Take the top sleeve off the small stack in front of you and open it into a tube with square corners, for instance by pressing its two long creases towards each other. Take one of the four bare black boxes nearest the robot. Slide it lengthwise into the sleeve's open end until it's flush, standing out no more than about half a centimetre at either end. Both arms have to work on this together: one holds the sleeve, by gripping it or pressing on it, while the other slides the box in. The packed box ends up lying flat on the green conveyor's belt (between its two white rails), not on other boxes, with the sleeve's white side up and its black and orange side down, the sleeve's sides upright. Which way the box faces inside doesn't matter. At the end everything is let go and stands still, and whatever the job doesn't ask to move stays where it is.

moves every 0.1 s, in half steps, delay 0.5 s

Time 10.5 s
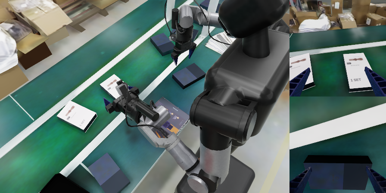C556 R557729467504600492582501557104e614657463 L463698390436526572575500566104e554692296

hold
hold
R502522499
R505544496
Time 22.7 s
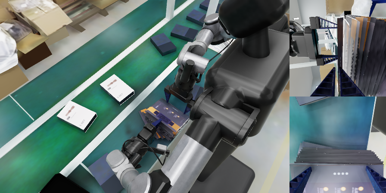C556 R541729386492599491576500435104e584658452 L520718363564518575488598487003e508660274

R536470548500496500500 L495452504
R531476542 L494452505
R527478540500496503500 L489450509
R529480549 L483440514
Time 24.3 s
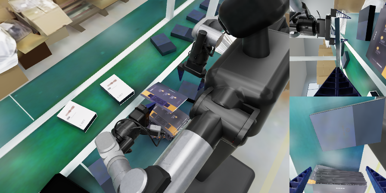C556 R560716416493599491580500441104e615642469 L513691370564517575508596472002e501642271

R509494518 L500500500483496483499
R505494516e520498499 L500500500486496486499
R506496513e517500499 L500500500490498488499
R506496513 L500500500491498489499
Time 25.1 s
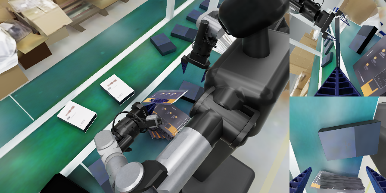C556 R565714425493599490581500442104e626635470 L513691370564517574538577449002e498637272

L500500500442484431499
L500500500436482426499
L499502498436484426499
L500502500436484426499
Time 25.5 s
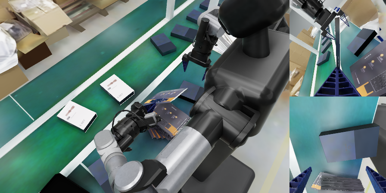C556 R566714427493599490581500442104e628634470 L513691370564517575545570445002e498636273

L498500501436484426499
L499500498436484426499
L499500498436482426499
L500500500434482425499
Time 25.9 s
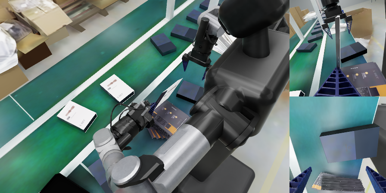C556 R566714427493599490581500441104e629634470 L513691370564517575576495436002e495634276

L499502498436484426499
L497502500436484426499
L500500500434482425499
L500500500465490459499
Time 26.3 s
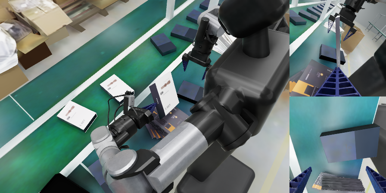C556 R566713428493599490581500441104e629634470 L513691370564517575564434461002e493633278

L502502499494500492499
hold
hold
hold
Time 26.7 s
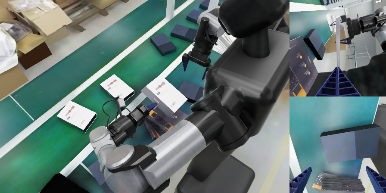C556 R566713428493599490581500441104e629634470 L513691370564517575515402510002e491633281

hold
hold
hold
hold
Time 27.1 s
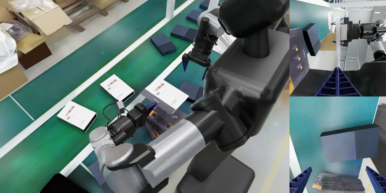C556 R566713428493599490581500441104e629634470 L513691370564517575511401513002e491634282

L504510527497500503499
L511520555495502507499
L513514554497504505499
L513514554494504505499
L512520562493502508499
L513514554497502505499
L511516552495502504499
L510522561495504507499
L510516554497504505499
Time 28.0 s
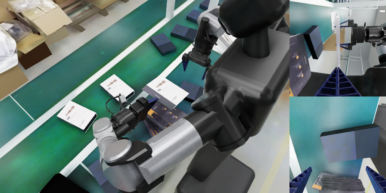C556 R566713428493599490581500441104e629634470 L515696381565524572515403518002e489637287

L510518554495502507499
L510524561493502508499
L510516554497502505499
L507516553494498505499
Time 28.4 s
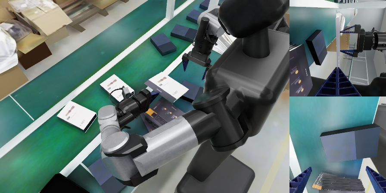C556 R566713428493599490581500441104e629634470 L518700394566529569520404521002e486641296

L509522562492494506499
L510516554497496505499
L509518552494496505499
L509522562492494506499
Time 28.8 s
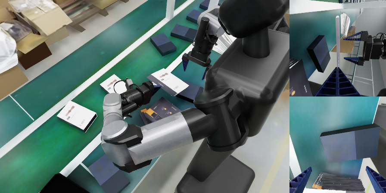C556 R566713428493599490581500441104e629634470 L520704406565535567524406525002e484644306

L511516555497496505499
L509520552495496507499
L508524561493494508499
L510516554495494507499
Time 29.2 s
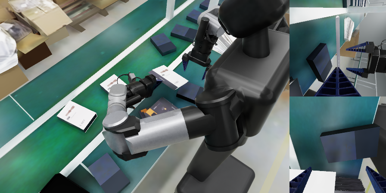C556 R566713428493599490581500441104e629634470 L523708418561541568527409531002e483645316

L506526549494494505499
L508536555492494506499
L504524537495496507499
R489512524 L499530521495496507499
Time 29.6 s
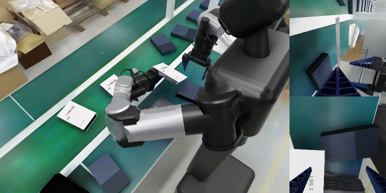C556 R566713428493599490581500441104e629634470 L525712430557546568529411536002e484646327

R478524546 L498548520492492506499
R474530554 L504550512494496505499
R472530551 L498542504
R473530553 L496528498494498505515
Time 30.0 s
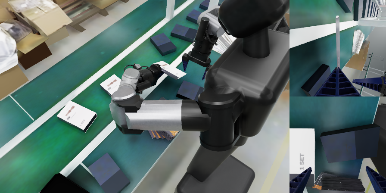C556 R565714429493599490581500442104e629634470 L527718438553551568531414541002e487648336

R473530553 L497514497489498509515
R473530553 L496518498484502515518
R471528554 L492534491478502518509
R471528554 L491544489480500516500
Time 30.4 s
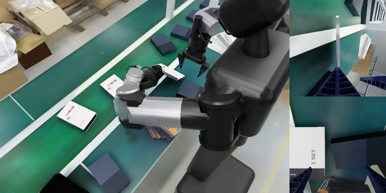C556 R560719438493599491581500442104e628636470 L527726440550555567533417544002e488648341

R470530552 L488548489481500515500
R470530552 L492546491483502514500
R471528554e472530491 L492540496486502514500
R473526553e472528491 L486522488492500509500e504502505
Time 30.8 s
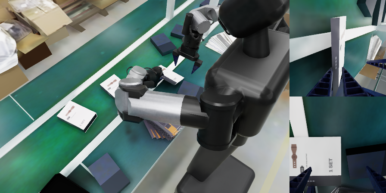C556 R554725451493599490581500442104e623640470 L526733439543569559540427556023e490643348

R477524544 L481506482497500505500e489504483
R484518534 L487498484
R491508515 L495490504497500500540
L495486517497500500540
